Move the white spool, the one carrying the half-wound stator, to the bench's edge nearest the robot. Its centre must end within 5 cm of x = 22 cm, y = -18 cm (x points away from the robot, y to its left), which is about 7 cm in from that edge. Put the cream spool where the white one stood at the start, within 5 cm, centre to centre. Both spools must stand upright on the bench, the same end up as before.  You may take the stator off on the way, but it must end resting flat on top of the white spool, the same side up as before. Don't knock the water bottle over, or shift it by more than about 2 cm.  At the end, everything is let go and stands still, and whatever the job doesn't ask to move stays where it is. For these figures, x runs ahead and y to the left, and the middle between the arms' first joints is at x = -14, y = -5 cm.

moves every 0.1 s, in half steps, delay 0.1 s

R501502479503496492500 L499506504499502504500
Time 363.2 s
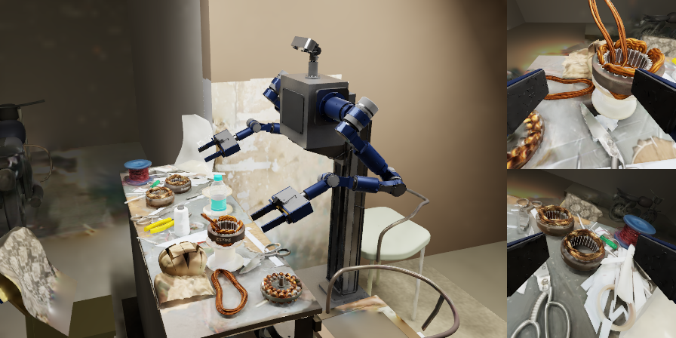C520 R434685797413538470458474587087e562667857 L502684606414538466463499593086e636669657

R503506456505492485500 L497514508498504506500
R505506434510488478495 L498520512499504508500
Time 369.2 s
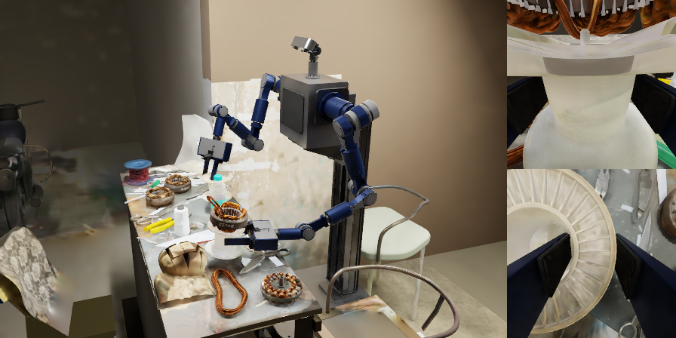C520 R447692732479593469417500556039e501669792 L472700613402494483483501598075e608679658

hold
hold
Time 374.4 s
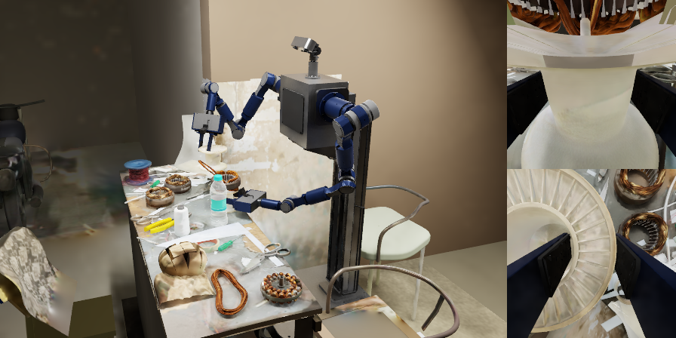C520 R438674779485593466409501542039e479662828 L465714735412504547547500588075e594676681

R516478497 L500502500499500497514
R532456493 L500502500499500497512
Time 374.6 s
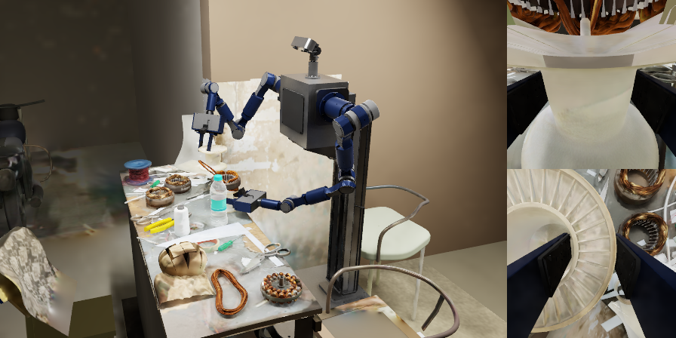C520 R439674779485593466409501542039e478662827 L465714735412504547547500588077e594676681

R550440480 L523500489500500500507
R561426467499500502490e458458457 L543496475
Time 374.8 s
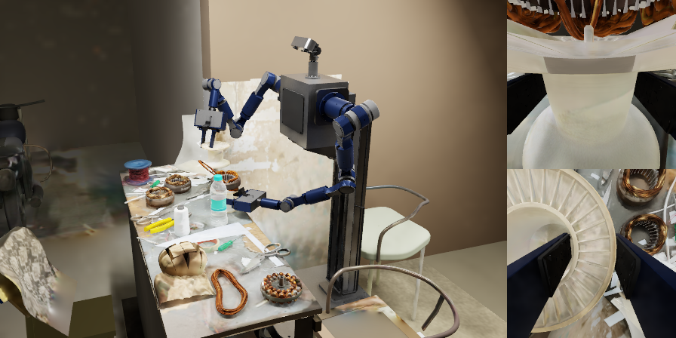C520 R445666777485593466410501543039e474658823 L466713734412504547547500588087e596676680

R565442445e467462450 L569498463
R565460426 L588498456
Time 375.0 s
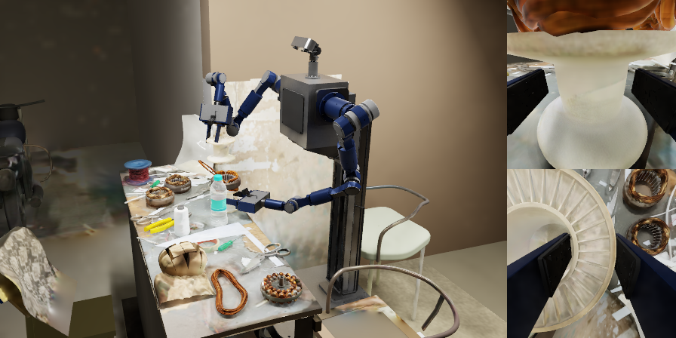C520 R452659771485593466410501543039e471655816 L472712730412504547547501588087e604676677

R562480412 L592492451499498497500
R558492404e504484437 L589480447
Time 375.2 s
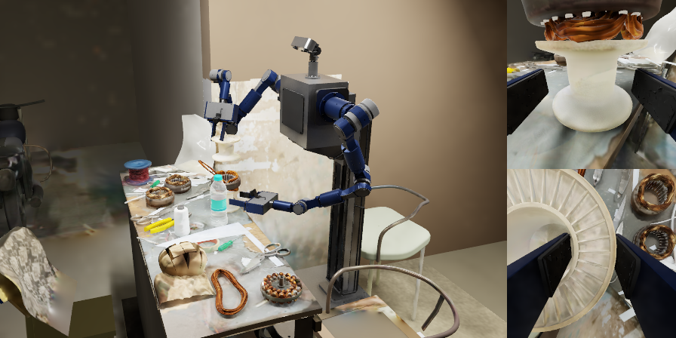C520 R459657762485593467409500542039e470652809 L482711725412504546547501589087e614676673

R557498402e504482448 L583468443501494498500
R552498404 L575462440499490497500
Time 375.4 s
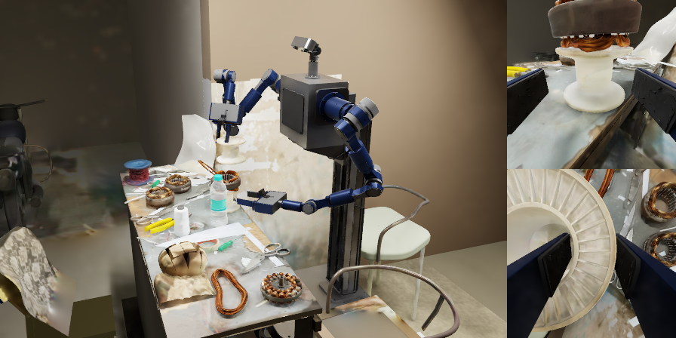C520 R465657752485593466409500542039e471651802 L491708718411504545545501589087e624673670

R550500403 L577458441499490497500
R549498401 L572456441501490498500
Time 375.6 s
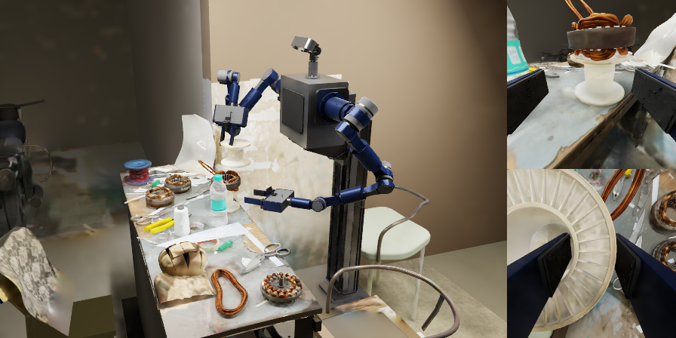C520 R470657741485593467409500542039e473649795 L498702712409504541541501591087e634669668

R549498401e516476440 L572456441501490498500
R548498396e517474442 L575454440501488498500
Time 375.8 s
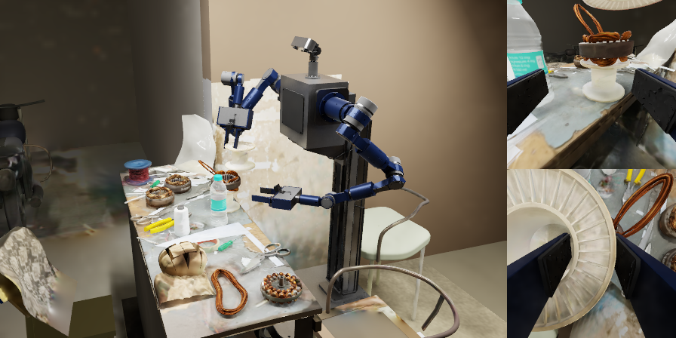C520 R475657731485593466409501542039e476647788 L506697705407504538538501593087e643663667

R548506398 L575454440501488498500
R547516400 L573454439499490496500
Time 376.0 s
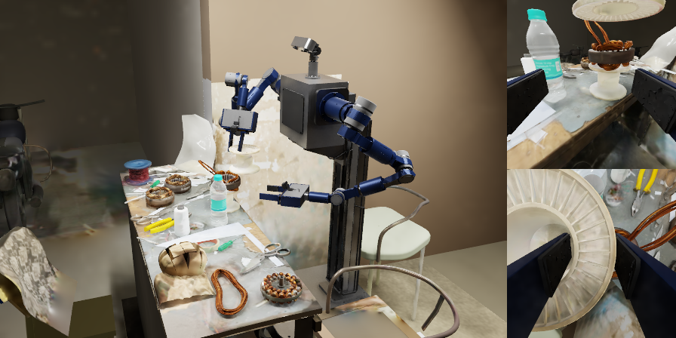C520 R479657722485593466409500542039e477645783 L512693700406504534534500594087e649657667

R543540411 L567458444499492496500
R541558417 L567458445501490498500
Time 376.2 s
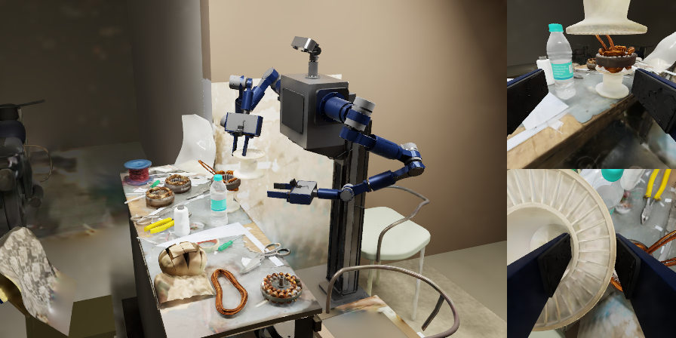C520 R484660712485593466409500542039e481645778 L519688694405505531531501595087e656649666

R535574434 L551468459501492498500
R531580445 L536478471
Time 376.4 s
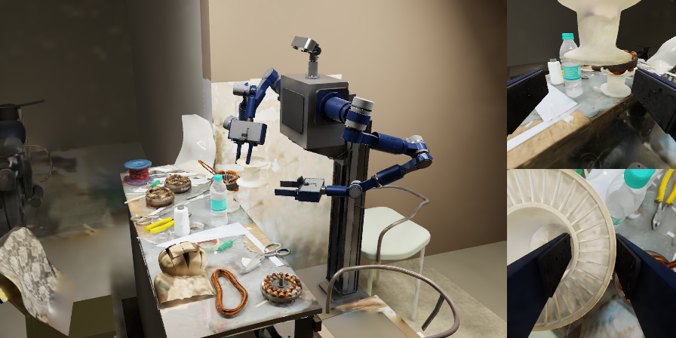C520 R489669702485593466409500542039e486647776 L527683687404505527527500596087e662641665

R523566461 L518490485
R516546474 L505498498
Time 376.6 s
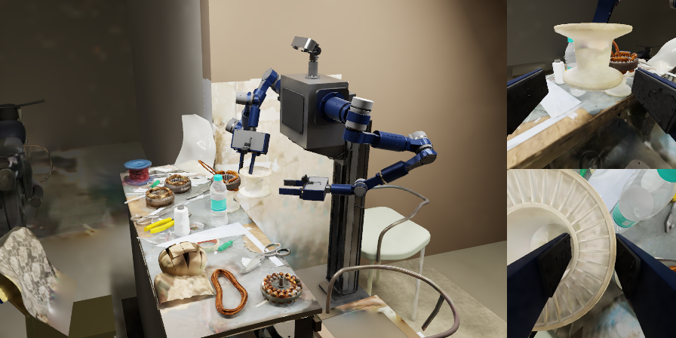C520 R491675699485593466409500542039e488649776 L528682686404506527527501596087e664638665

R507522488
R501506496
